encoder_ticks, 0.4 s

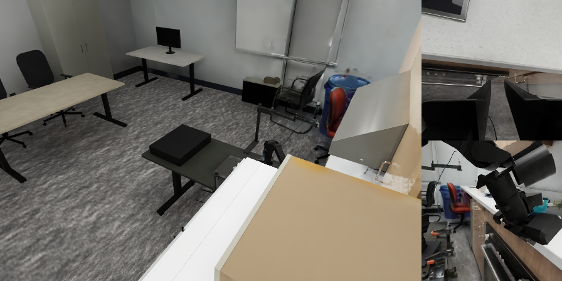R joints -23 93 68 -36 -16 -43, 383 -115 208, 55 6 -83, 35 -92 17, 20. Camera 915 -1301 1473, -64 54 -55, 64 77 0
1783,3101,2826,1642,1870,1564,20

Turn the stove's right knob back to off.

1971,3189,3068,1387,1873,1316,31
